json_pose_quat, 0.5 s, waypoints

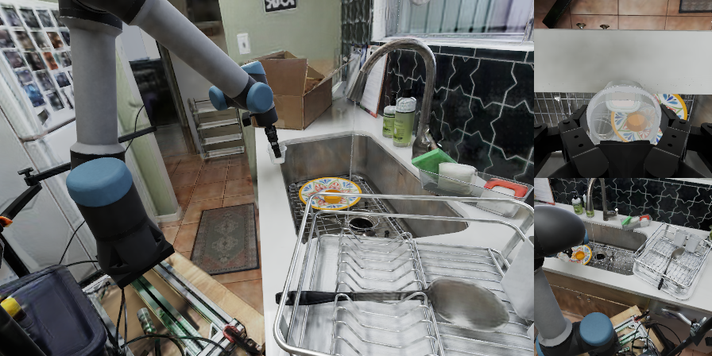R 551 -7 313, 11 -13 -99, 71 71 -1, 71. Camera -121 -622 692, 62 63 -47, 66 -74 -13
{"arm": {"position": [0.551, -0.007, 0.313], "rotation": [0.075, 0.380, 0.921, -0.037], "gripper": 0.071}}

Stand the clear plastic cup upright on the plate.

{"arm": {"position": [0.717, -0.043, 0.217], "rotation": [0.078, 0.412, 0.907, -0.040], "gripper": 0.032}}
